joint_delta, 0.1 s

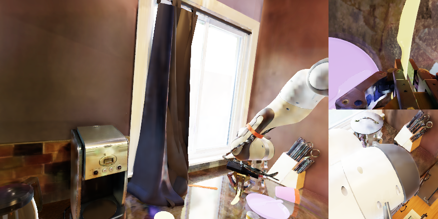R joints -4 13 -14 -137 6 151 45, 478 -161 61, 1 0 -100, 93 38 0, 15. Camera 50 619 538, 84 -54 -10, -54 -84 8

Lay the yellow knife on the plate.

R502499498502498497505485
